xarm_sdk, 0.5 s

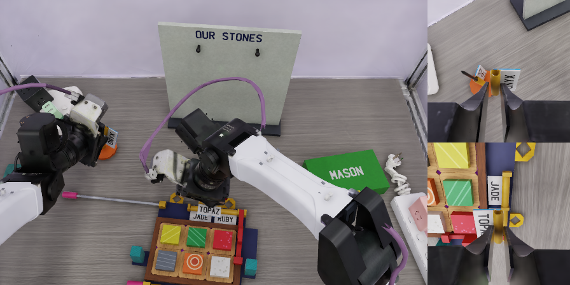R 336 6 92, 3 32 -95, 100 -9 0, 12. L 472 246 137, 83 -38 -41, -47 -87 -16, 12. Camera -11 2 861, 54 -1 -84, -1 -100 1
right.set_servo_cartesian([336.4, 6.1, 92.0, -179.9, -18.6, 84.6])
right.set_gripper_position(114)
left.set_servo_cartesian([471.8, 245.7, 137.1, -158.3, -63.8, -48.3])
left.set_gripper_position(114)

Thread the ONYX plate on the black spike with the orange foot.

right.set_servo_cartesian([355.2, 72.1, 71.0, -180.6, -18.3, 83.4])
right.set_gripper_position(0)
left.set_servo_cartesian([499.0, 270.5, 187.0, -162.7, -81.5, -36.0])
left.set_gripper_position(0)
